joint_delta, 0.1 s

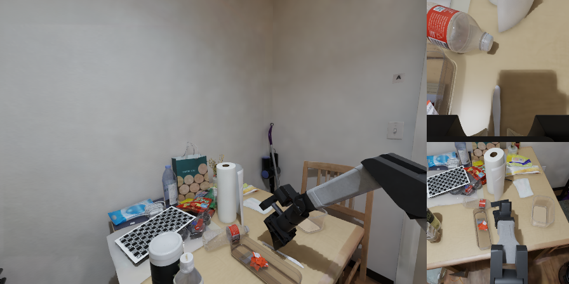R joints -11 124 82 -13 -8 -12, 488 -82 27, 59 3 -81, 5 -100 0, 28. Camera 164 455 525, 79 -60 -14, -61 -79 -4

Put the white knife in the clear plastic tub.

R504528507498508505501
